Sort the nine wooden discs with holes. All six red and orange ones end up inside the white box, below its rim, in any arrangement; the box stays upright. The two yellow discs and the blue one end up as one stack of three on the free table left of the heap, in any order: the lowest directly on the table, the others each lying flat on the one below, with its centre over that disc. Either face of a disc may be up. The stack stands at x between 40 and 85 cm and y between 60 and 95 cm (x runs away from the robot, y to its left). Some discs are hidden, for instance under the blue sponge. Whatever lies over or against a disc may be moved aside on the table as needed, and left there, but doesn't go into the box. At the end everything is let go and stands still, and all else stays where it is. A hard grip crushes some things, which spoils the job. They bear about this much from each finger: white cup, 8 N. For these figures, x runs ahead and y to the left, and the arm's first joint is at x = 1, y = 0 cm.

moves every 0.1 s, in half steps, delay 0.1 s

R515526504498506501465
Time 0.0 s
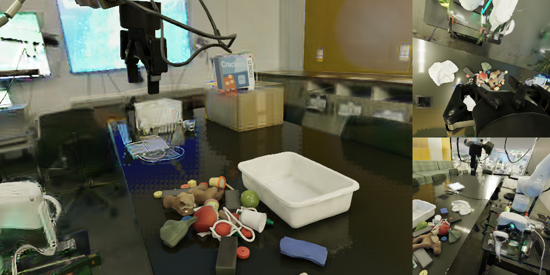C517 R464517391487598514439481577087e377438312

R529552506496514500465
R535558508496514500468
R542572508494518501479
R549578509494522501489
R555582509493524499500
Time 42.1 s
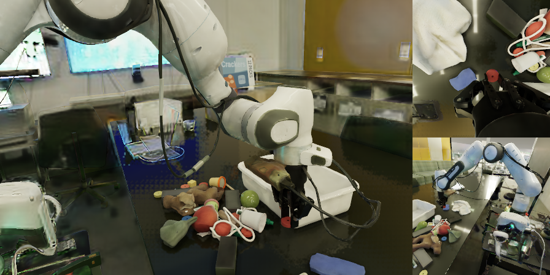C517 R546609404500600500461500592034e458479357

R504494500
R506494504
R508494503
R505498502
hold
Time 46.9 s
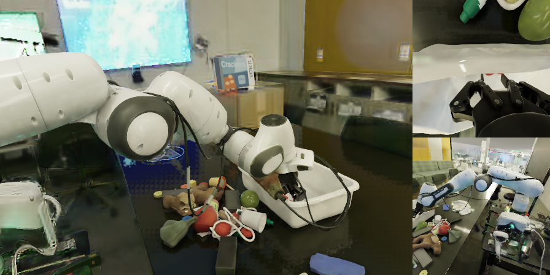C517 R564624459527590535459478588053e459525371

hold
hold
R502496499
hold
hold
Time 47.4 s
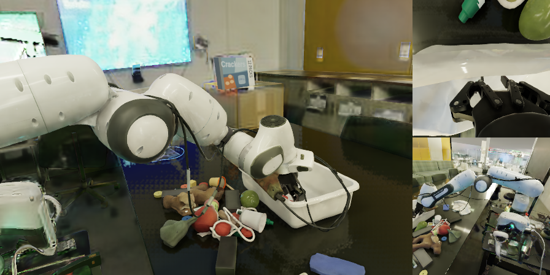C517 R565625459528590535459478589053e459526371

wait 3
R489464486
R478430473
R460390455499502503471
R443360437498502505471
R442386439497502508475
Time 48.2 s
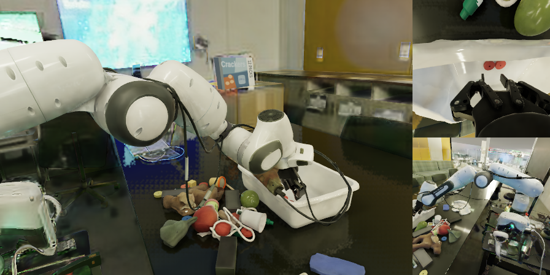C517 R565617459531588536459479589045e460516371

R415388430495508513485
R393394427493516517495
R376414433491530522500
R367430438489538523500
R387454451490532520500
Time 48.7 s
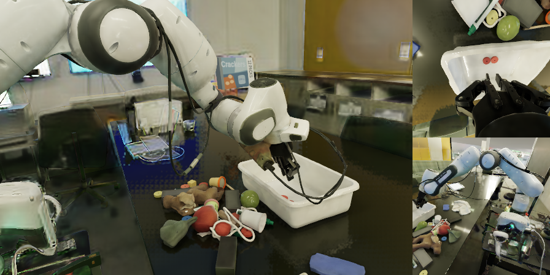C517 R557598451529591530469479593024e455489368

R389482460491536522500
R396502464489542523500
R396518469487548524500
R395522476486550522500
R396524482486552522500
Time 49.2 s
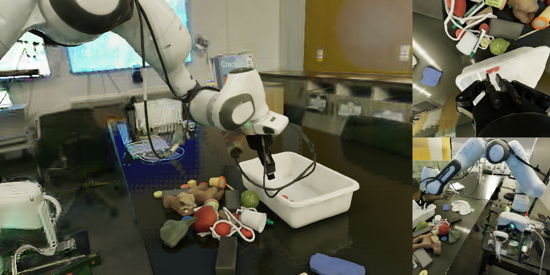C517 R541596447526595517496484599024e444478373

R398526483485554520500
R404528482486552518500
R413530482487548515500
R430528483491538513500
R446532484492530511500
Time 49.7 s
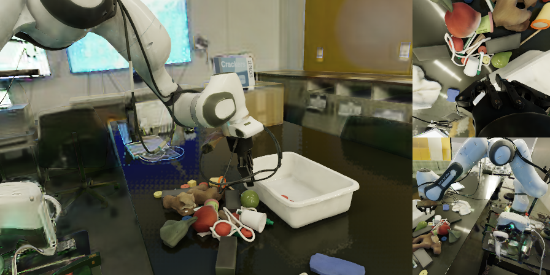C517 R526601446521598501527493596024e435477380

R461536483494524510500
R468540484495518509500
R472538489495514509500
R474534493497512508500
R475530494497512508500
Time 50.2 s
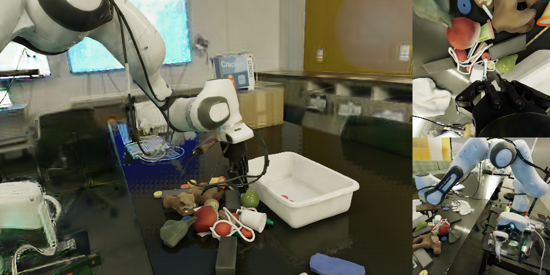C517 R522606444519598495540497592024e433478383

R477526498497510508500
R477526498497510508500
R479524499497508508500
R482518500499506507500
R485514501499504507500
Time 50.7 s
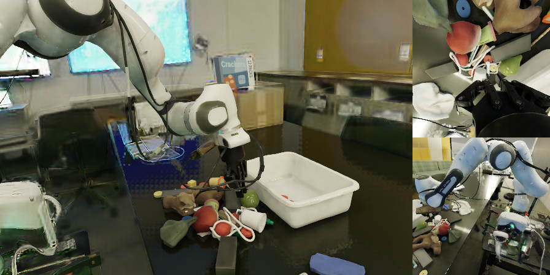C517 R520609443518598492544499590024e432480385

R487510502501502506500
R487510502501502506500
R487510502501502506500
R487508502
R492506502
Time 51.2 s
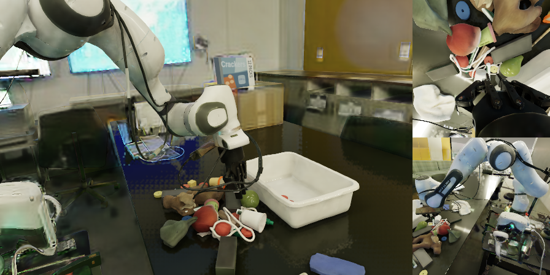C517 R519610443517598492546499589024e432481385

R496504502
hold
hold
hold
hold
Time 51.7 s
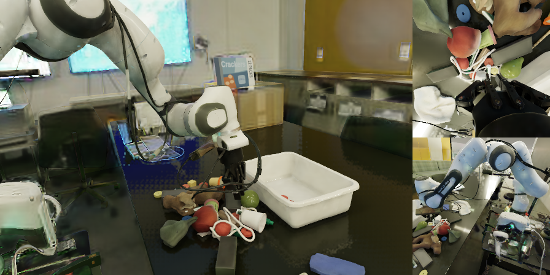C517 R518611444515598492546500589024e432481385

hold
R507512501
R513524505
R517544503
R516556501
